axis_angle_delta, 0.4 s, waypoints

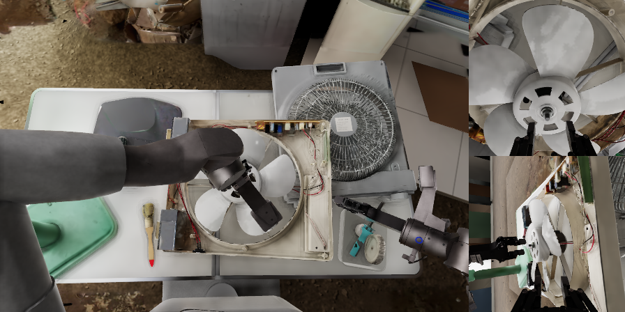R 277 -274 233, 47 76 -45, -8 -47 -88, 26. L 343 -32 190, 8 -13 -99, -60 78 -15, 42. Camera 158 3 979, 30 -4 -95, -1 -100 4

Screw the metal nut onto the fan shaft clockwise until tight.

right position: 0.0 0.0 0.0; gripper: 2.5
left position: -0.8 3.5 4.2; rotation: -0.97 -0.11 0.23 0.1; gripper: 4.2
